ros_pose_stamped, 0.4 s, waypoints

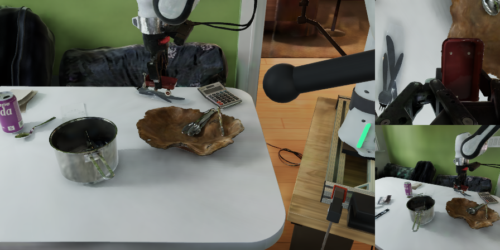R 603 55 140, -4 -5 -100, -20 98 -4, 51. Camera 95 959 631, 35 -77 -53, -91 -42 0
pose: {position: {x: 0.6032, y: 0.0553, z: 0.1397}, orientation: {x: 0.102, y: -0.994, z: 0.020, w: 0.023}}
gripper: {position: 0.0513}

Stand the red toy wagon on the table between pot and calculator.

pose: {position: {x: 0.6576, y: 0.0278, z: 0.1063}, orientation: {x: 0.106, y: -0.993, z: 0.014, w: 0.044}}
gripper: {position: 0.0105}
